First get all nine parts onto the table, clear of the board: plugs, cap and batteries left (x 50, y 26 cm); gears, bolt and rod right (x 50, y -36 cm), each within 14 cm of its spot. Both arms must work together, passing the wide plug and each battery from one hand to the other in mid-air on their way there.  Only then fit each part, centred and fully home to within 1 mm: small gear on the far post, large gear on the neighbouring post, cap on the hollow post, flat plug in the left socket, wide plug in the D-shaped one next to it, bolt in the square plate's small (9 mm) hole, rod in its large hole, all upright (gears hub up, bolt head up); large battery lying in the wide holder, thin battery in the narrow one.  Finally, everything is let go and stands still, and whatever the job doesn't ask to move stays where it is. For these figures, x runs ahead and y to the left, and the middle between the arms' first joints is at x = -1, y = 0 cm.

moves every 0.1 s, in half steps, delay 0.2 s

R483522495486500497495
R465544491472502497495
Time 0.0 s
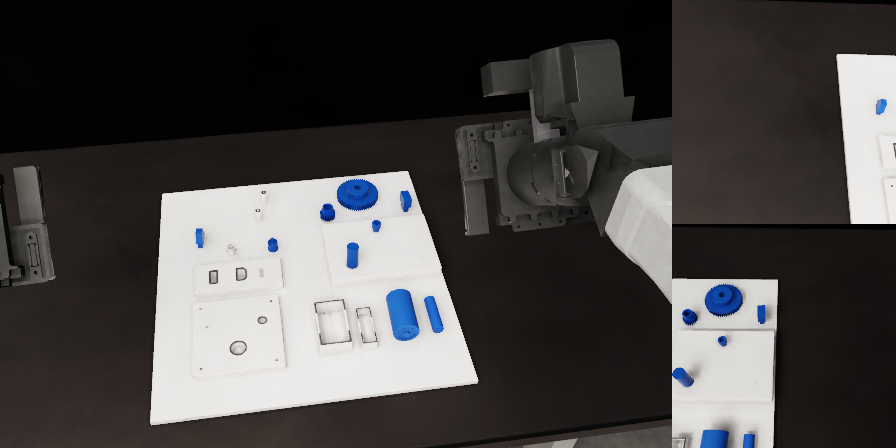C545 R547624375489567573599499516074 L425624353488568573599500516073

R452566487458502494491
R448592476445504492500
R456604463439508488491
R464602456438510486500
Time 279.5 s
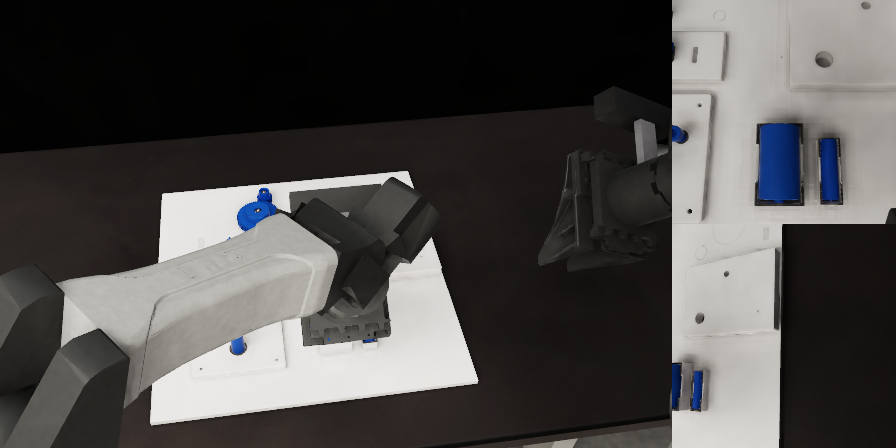C545 R563638371455578543589543515039 L505656358491581558599502514039

hold
hold
hold
hold
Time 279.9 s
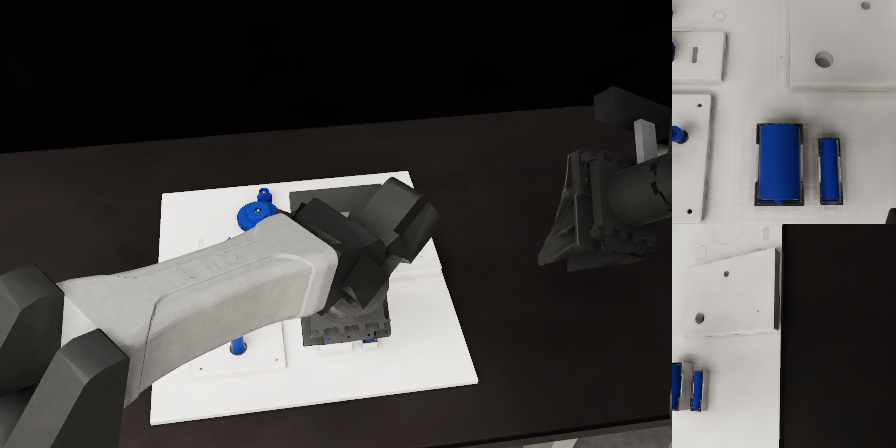C545 R563638371455578543589543515039 L505656358491581558599502514039

done
